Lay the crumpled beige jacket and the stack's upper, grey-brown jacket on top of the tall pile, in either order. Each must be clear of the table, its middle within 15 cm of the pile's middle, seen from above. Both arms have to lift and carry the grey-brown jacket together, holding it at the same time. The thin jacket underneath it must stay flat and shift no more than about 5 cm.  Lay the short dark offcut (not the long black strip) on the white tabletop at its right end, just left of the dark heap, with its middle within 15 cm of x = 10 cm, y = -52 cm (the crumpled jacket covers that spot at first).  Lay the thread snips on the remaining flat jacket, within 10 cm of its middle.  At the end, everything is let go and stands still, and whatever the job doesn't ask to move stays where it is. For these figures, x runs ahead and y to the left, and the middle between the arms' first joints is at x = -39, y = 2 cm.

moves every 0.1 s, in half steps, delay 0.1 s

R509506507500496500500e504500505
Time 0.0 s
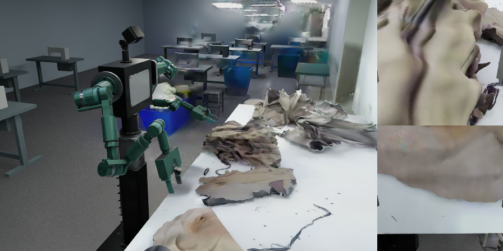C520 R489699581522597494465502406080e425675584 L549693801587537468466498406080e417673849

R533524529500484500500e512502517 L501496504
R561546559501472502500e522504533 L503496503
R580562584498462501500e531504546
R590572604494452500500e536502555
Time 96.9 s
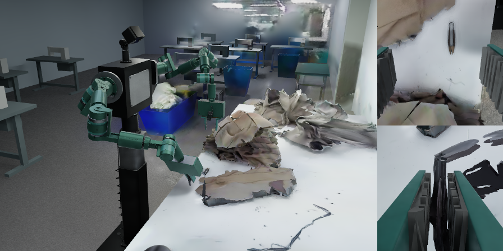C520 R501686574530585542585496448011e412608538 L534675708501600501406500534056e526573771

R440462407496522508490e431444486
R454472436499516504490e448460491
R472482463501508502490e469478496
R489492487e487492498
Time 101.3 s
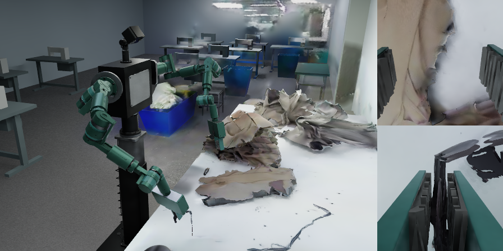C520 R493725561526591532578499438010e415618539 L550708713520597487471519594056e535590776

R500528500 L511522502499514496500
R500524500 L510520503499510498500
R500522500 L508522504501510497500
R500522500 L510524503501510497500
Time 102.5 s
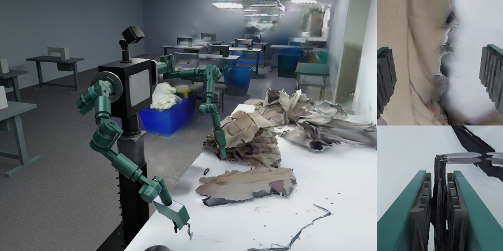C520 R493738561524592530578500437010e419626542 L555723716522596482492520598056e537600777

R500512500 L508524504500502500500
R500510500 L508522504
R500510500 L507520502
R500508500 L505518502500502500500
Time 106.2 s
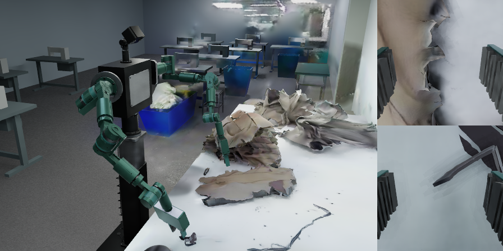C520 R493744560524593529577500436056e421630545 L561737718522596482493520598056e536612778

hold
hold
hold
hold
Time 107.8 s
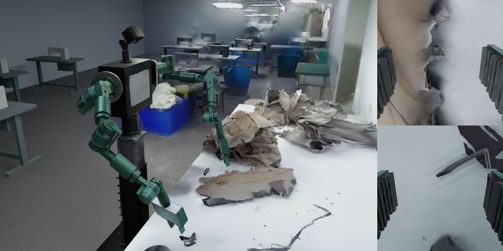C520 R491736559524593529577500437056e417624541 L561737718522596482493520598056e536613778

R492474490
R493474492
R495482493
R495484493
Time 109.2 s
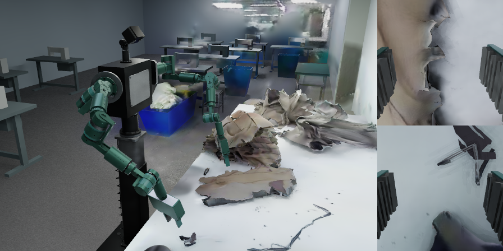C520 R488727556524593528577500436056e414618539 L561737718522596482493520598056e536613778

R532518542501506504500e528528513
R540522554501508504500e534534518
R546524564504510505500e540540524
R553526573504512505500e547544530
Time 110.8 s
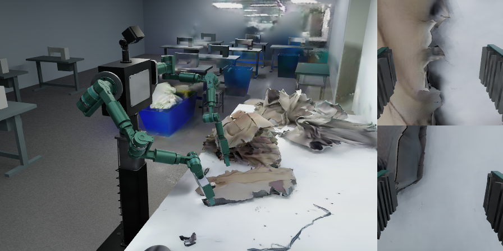C520 R533738624531592525531515406056e449649575 L561737718522596482493520598056e536613778

R519494542504510499500e514510529
R512496523e508506516
R505500509e505502507
hold
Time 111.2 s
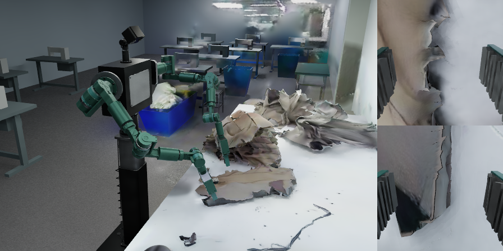C520 R535737629532591525528516405056e451650579 L561737718522596482493520598056e536613778

hold
hold
hold
R501506502501500502474 L500508500502502499471
R501512504501500502474 L502514499502502499471
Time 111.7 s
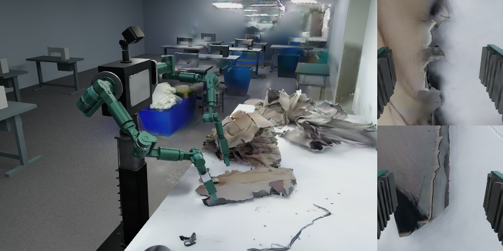C520 R535739628531592525527516405042e451650579 L561738718522596482494520598041e536614778

R499514504500500500483 L500514500500500500480
R499512504500500500494 L500512500500500500492
R501512504 L502512499
R501510502 L502512499
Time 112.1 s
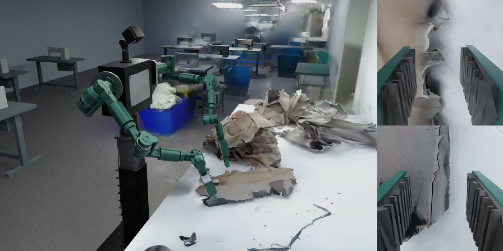C520 R536740629532592525527516405032e452651581 L562740718522596482494520598028e536616777

R501506502 L500508500
R501506502 L500508500
R501508502 L502508499
R501508502 L500506500
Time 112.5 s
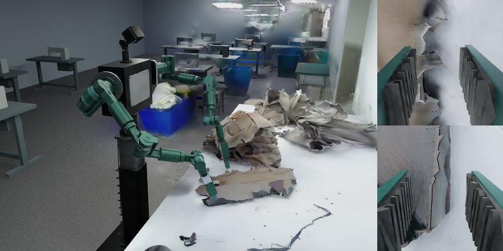C520 R536742629532592525527516405032e452651582 L562742718522596482494519598028e535618777

R501506502 L499506498
R501506502 L499506498
R501506502 L500506500
R501504502 L502506499
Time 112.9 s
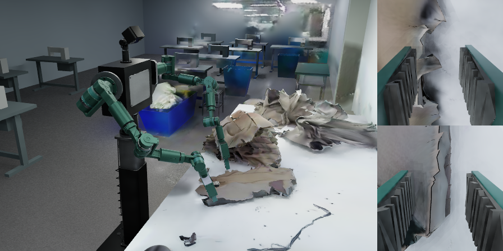C520 R536743630532592525527516405032e452652583 L562743718522596483494519598028e535619777

R501504502 L500504500
R501504502 L500504500
R501504502 L500506500
R501504502 L500506500
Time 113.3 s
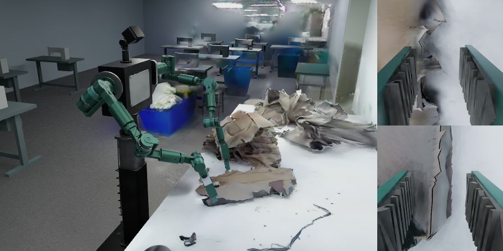C520 R536744630532592525527516405032e452652584 L562744718522596482494519598028e534620777

R500506500 L500504500
R500504500 L500504500
R501504502 L502504499
R501504502 L500504500
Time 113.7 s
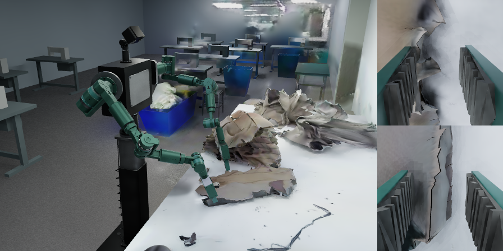C520 R536744630532592525527516405032e452653584 L563745718522596482495519598028e534621776

R500504500 L500504500
hold
hold
hold
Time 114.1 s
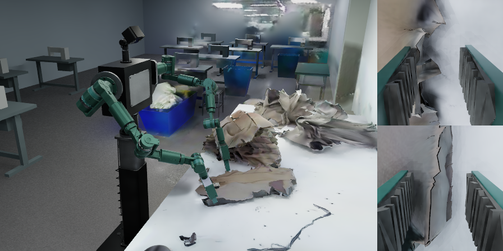C520 R536745630532592525527516405032e452653585 L563746718522596482494519598028e534622776

hold
R501504502 L499504498
R501508504 L499508498
R503508503 L499510498
R503508503 L501508497
R503506503 L499508498
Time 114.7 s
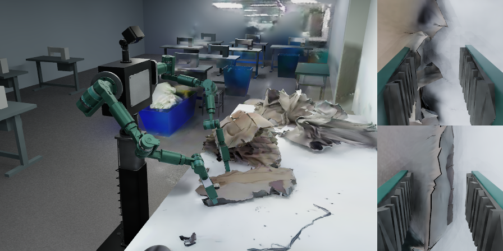C520 R537747631532592525527516405032e452654586 L563747717522596482495520598028e533624776

R503506501 L499506498
R501506502 L499506498
R501504502 L499506498
hold
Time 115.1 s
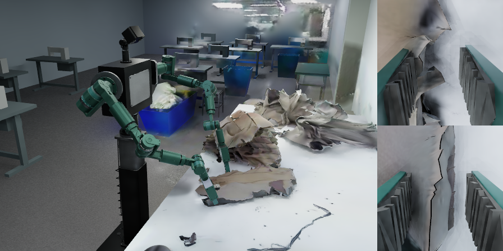C520 R537748631532592525527516405032e453654587 L563749716522596482495520598028e532625776

R502504499 L500504500
R503504501 L502504499
R501504502 L500504500
R501504502 L500504500
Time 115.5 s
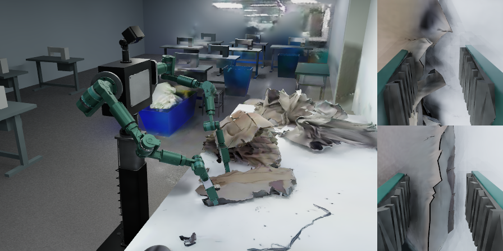C520 R537749631532592525527516405032e453654588 L563749716522596482495520598027e532627776

R503504501 L501506497
L499504498
R501502502 L500504500
R500504500 L502504499
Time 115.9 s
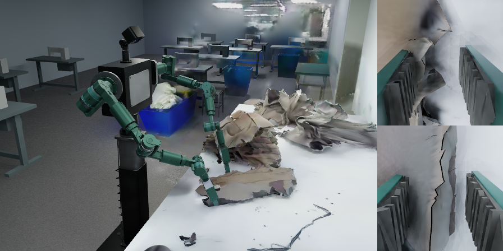C520 R538749632532592525527516405032e453654589 L563750716522596482494520598027e531628775

R502504499 L499504498
R503504501 L500504500
hold
hold
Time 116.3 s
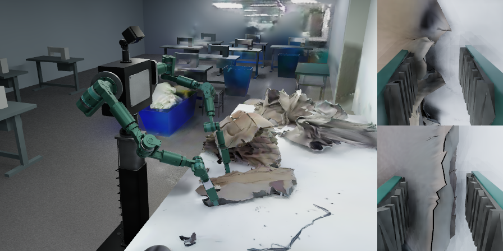C520 R538750632531592525527516405032e454655590 L563751716522596482494520598027e531628775

hold
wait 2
R500500500500500500468 L499502498500502500472
R500500500500500500468 L499500498500502500472
R500502500500500500478 L501500502500500500482
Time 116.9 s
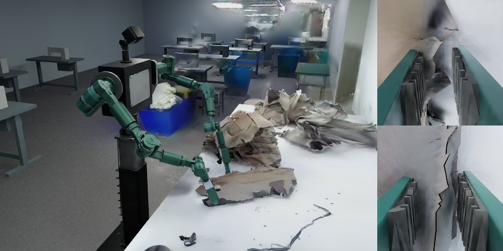C520 R538750632532591525525517405012e454655590 L563750715522596482494520598010e531629775

R500502500500498500489 L501502502500500500490
R500500500499498498490 L500500500502500499490
R498500501499500498490 L498500501502500499490
hold
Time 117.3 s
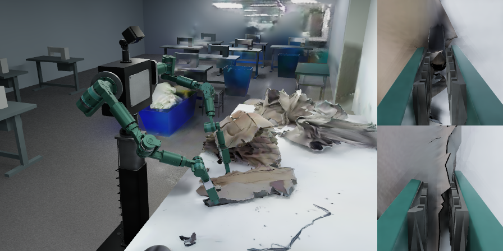C520 R539750632533591525525517405011e453655589 L563750715522596482493520598010e531629775

hold
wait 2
R501488502 L501488497
R499476504 L501476496
R499474504 L501474496
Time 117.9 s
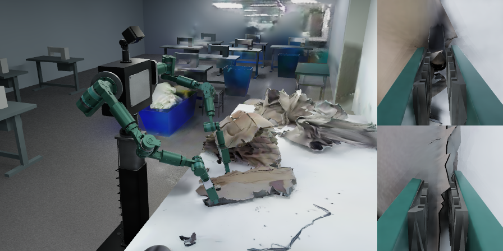C520 R538748632533591525525517405011e453654588 L562749716522596483493519598010e531627775

R499474504 L502474493
R499474504 L503472490
R500472506 L503472490
R499482504 L502482493
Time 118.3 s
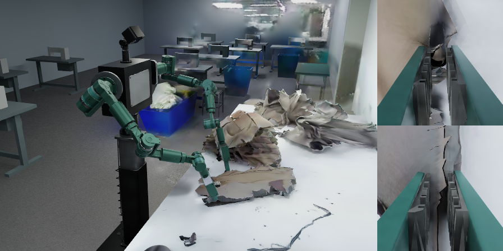C520 R538742633533591525526516405011e453652585 L563744715522596484493518598010e533622775

R500484506 L502482493
R501476508 L501476491
R499472509 L502472489
R499484504 L502482493
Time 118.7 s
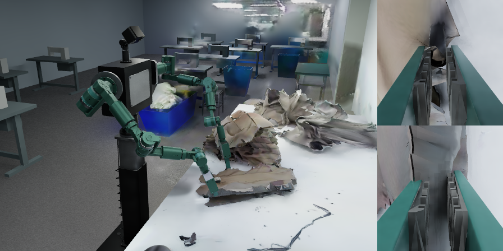C520 R538737635533591525526517405011e454651584 L563739714522596483493519598010e533619775

R499484503 L502484495
R500476506 L502476493
R500474506 L501472491
R499484504 L500484494
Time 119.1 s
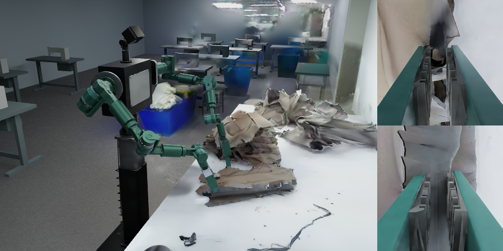C520 R537733638533591526526517405010e454649583 L563734711522596483493519598010e534615774

R499484503 L502484495
R499476504 L502476495
R499472504 L502470493
R501482504 L503482497
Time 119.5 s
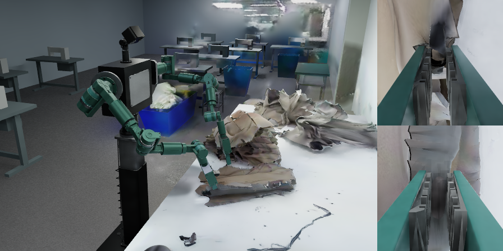C520 R537729638532591526526517405010e455648582 L563730710522596482494519598010e534613774

R501484502 L501484497
R499476504 L501476496
R499472504 L502470495
R501482502 L501482497
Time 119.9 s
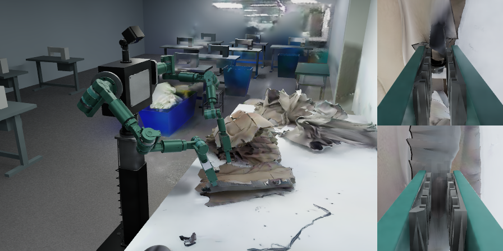C520 R536725639532591526527517405010e455645581 L563725709521596483494519598010e535609775

R501482502 L501482497
R501476502 L501476497
R501472504 L501472497
R501482502 L502482499
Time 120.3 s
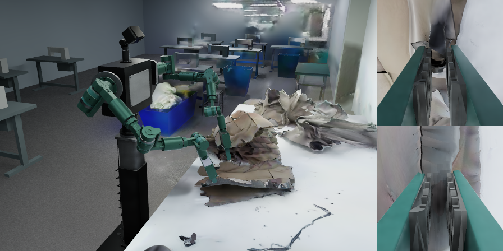C520 R536721640532591525527517405010e456644580 L562721709521596483495519598010e535606775

R503482501 L503480497
R501476502 L501476497
R501470502 L501472497
R501482502 L502482499
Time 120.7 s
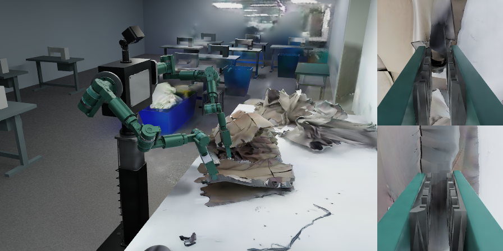C520 R536716640532591525527517405010e457642579 L563717709521596483495519598010e536602776

R501482502 L502482499
R501474502 L501476497
R501472502 L503472497
R501486502 L502484499
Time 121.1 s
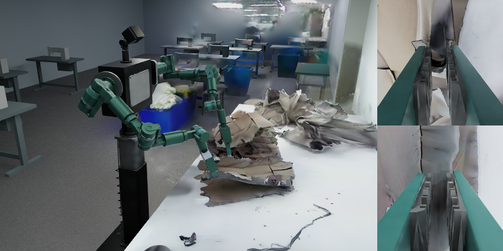C520 R536711640532591525527517405010e457640578 L562712708521596482494519598010e536600776

L500496500
hold
hold
hold
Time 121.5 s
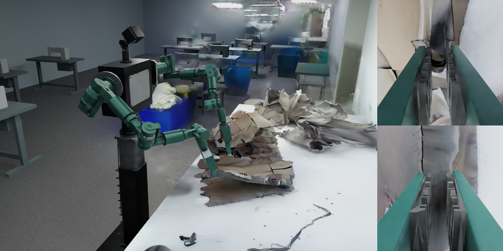C520 R536711640532591525527517405010e457639578 L562712708521596482494519598010e536599776

hold
hold
hold
R500488500 L501488502
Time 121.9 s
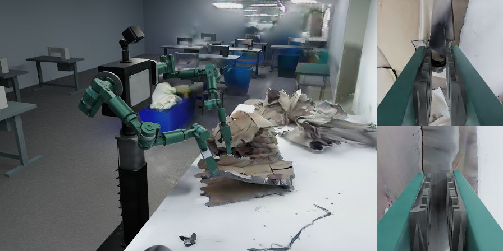C520 R536711640532591525526517405010e457639578 L563712708521596482494519598010e536598777

R501476502 L501476504
R501472502 L501472502
R499476503 L501476502
R499476503 L501476502
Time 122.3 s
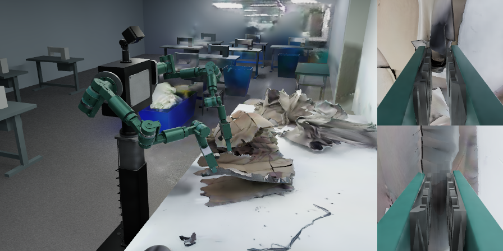C520 R536706641532591525526517405010e458637577 L563707708521596483494519598010e537594778

R501474504502498499491 L499474503
R501472504 L499472504
R501472502 L499472504
R501472502 L501472502
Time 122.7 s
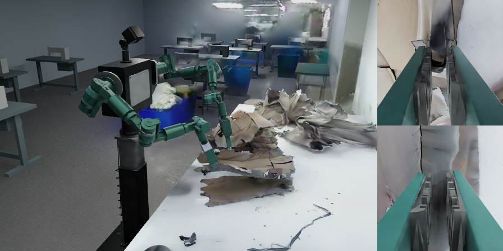C520 R536700641532591526527518405010e459634576 L562701709521596483494519598010e537590779

R499472503 L501472502
R499472503 L499472503
R501474502501500497491 L501476502
R501476502 L501476504
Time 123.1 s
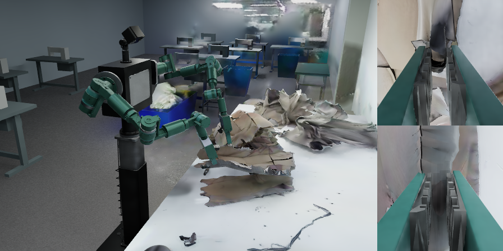C520 R536695642533591527527518405010e460632576 L562695710521596483494519598010e537586781

R499474503 L499472504
R501472504 L499472503
R501472502 L501472502
R499470504 L501472502
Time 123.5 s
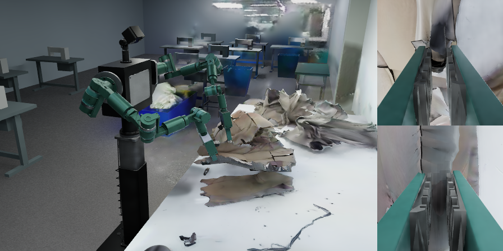C520 R536689642533591527527518405010e460629575 L562690711521596483494519598010e537582783

R499472504501498497491 L499472503
R501472502 L499472503
R501474502 L501474502
R499474503 L499474504
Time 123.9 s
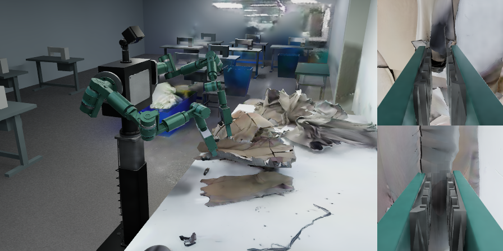C520 R536683643534590527527518406010e461627575 L562684711522596483494519598010e537579785

R499472503 L499472504
R499472504 L501472502
R501472504 L501472502
R501472504 L499472503
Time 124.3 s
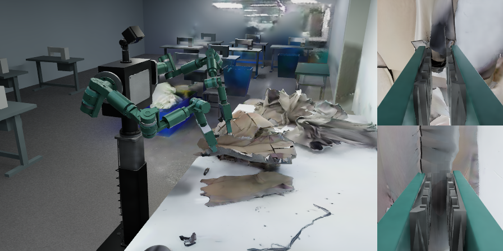C520 R536677643534590527527518405010e462624575 L562678712521596483494519598010e537575786

R499472504501500497491 L499472503
R499472503 L499472503
R501474502 L499474504
R501474504 L499476504
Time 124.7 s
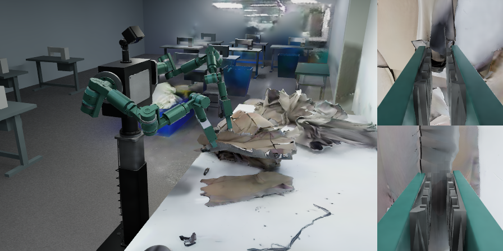C520 R536671644535590528527519406010e463621575 L562672713522596483493519598010e536572788

R499472504 L499474504
R499472504 L501472504
R500472506501498497491 L501474504
R500472506 L499474504
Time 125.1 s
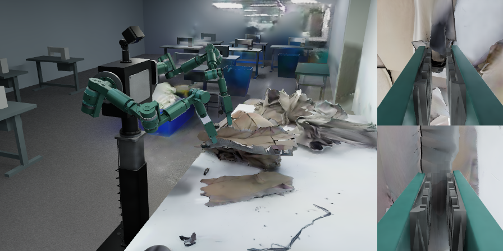C520 R536666645535589528527519406010e464618575 L562667714522596483493519598010e536569790

R499472504 L499474504
R499472504 L500474506
R500474506 L499474504
R501476508502500499491 L500476506
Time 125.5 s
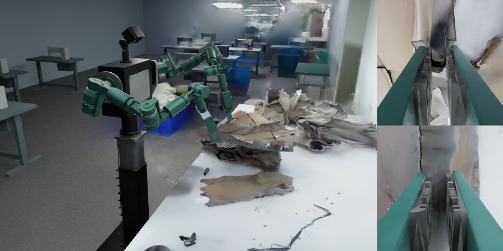C520 R535659646535589528527519406010e465615576 L562660715522596483493519598010e535566792

R501474510 L501476510
R500474511 L501474510
R500474513501498497491 L503474509500502500491
R500474513 L503476509
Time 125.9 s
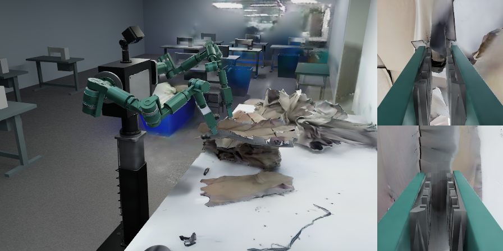C520 R536655648536589529527520406010e466612577 L563656717522596483494519598010e535563795

R500474513502500499491 L501476510
R500474513 L501474510
R500476511 L501476508500502500491
R500478513502498499491 L502478512
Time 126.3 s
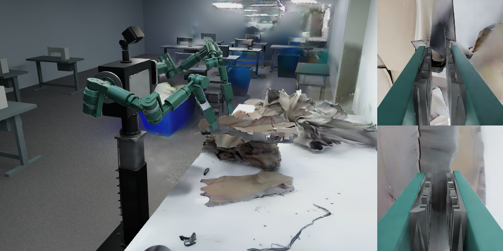C520 R536649651536588530527521406010e467610579 L563650719521596483494519598010e535561798

R500478517504498499491 L503478516
R500478519 L503480516500502500491
R500478519502500499491 L503480516
R500478519 L503478516500502500491
